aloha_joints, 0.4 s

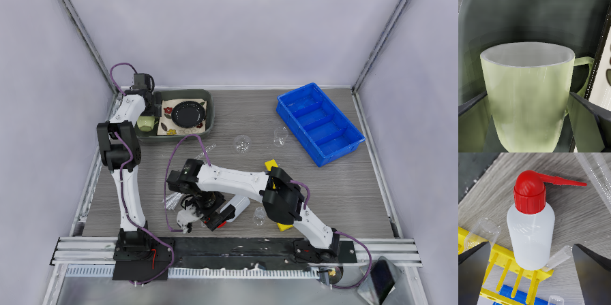R joints 72 129 114 -89 -7 -64, 122 40 82, -19 -18 -97, 67 69 -26, 86. L joints 3 134 113 -35 -15 2, 554 387 57, 52 30 -80, 17 -96 -24, 75. Camera -171 -10 951, 51 3 -86, 1 -100 -2
[0.055, 2.347, 1.974, -0.606, -0.263, 0.040, 0.87, 1.251, 2.252, 1.995, -1.546, -0.127, -1.124, 1.00]

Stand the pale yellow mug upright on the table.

[0.050, 2.361, 1.991, -0.605, -0.295, 0.051, 0.40, 1.251, 2.252, 1.995, -1.546, -0.127, -1.124, 1.00]
